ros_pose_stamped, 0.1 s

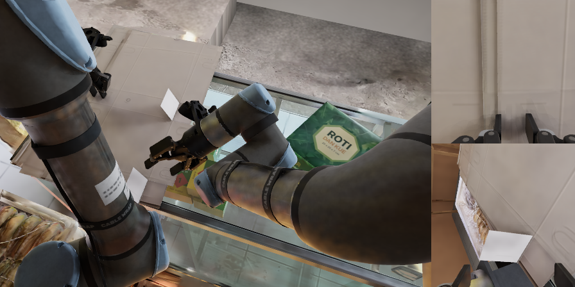R 301 251 85, -49 65 -59, 35 -47 -81, 88. L 509 555 25, 1 -6 -100, 6 -100 6, 29. Camera 5 -2 811, 49 17 -86, 32 -95 0
right_pose: {position: {x: 0.3012, y: 0.2505, z: 0.0848}, orientation: {x: -0.846, y: -0.280, z: 0.144, w: 0.430}}
right_gripper: {position: 0.0876}
left_pose: {position: {x: 0.5086, y: 0.5553, z: 0.0253}, orientation: {x: 0.999, y: 0.030, z: 0.004, w: 0.029}}
left_gripper: {position: 0.0293}

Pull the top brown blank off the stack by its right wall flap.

right_pose: {position: {x: 0.3267, y: 0.2485, z: 0.0791}, orientation: {x: -0.863, y: -0.238, z: 0.123, w: 0.428}}
left_pose: {position: {x: 0.5086, y: 0.5554, z: 0.0254}, orientation: {x: 0.999, y: 0.030, z: 0.005, w: 0.029}}
left_gripper: {position: 0.0300}
